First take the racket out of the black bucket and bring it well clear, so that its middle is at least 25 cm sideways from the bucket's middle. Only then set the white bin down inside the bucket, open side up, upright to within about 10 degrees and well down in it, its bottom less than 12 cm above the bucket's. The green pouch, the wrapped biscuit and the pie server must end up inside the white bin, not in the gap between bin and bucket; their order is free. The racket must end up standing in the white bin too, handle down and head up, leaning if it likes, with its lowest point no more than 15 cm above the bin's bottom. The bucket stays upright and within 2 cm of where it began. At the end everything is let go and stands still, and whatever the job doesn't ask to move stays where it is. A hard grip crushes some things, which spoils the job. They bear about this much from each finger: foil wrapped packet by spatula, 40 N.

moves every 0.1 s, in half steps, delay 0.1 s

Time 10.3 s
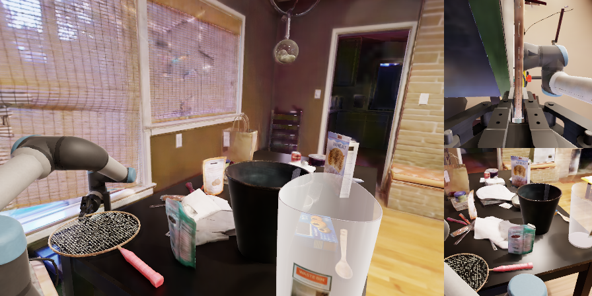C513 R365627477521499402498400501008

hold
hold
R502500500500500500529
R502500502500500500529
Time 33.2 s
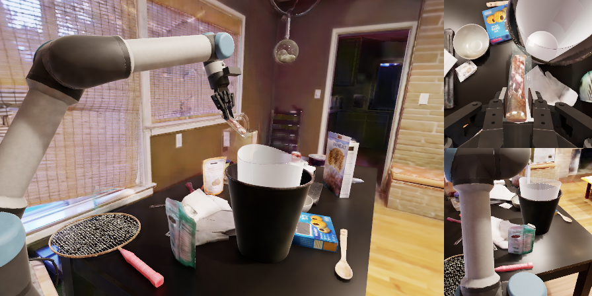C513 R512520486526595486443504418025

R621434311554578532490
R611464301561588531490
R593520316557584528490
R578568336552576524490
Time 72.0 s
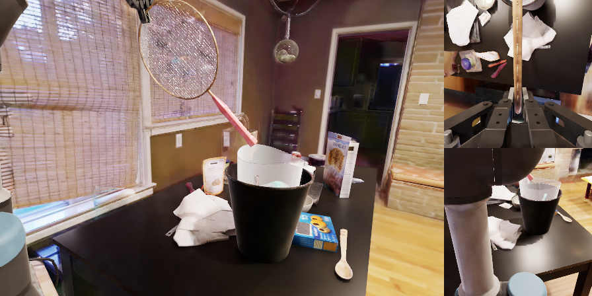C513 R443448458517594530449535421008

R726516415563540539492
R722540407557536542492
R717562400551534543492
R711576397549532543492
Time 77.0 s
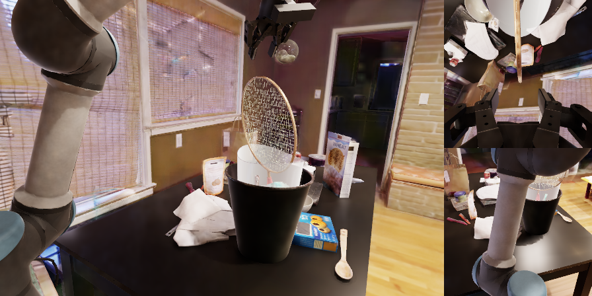C513 R525475433490572568407518467050

hold
hold
hold
hold
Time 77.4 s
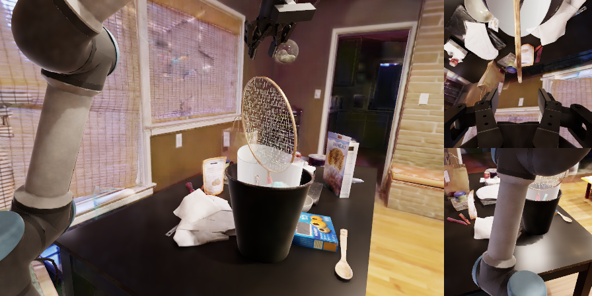C513 R525475433490572568407518467050

hold
hold
hold
hold
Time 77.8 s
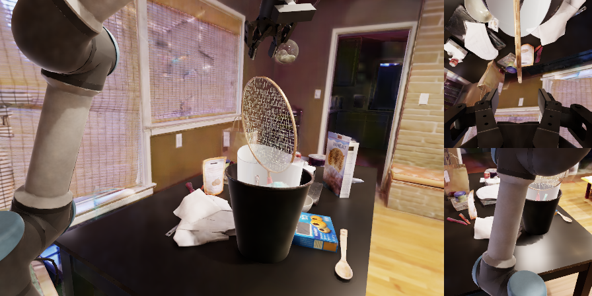C513 R525475433490572568407518467050

done
